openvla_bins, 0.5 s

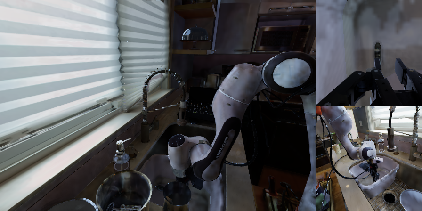R 138 432 772, 20 86 48, -41 51 -75, 29. Camera 529, 1 -94 -34

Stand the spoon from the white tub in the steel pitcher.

129 139 136 128 127 127 84
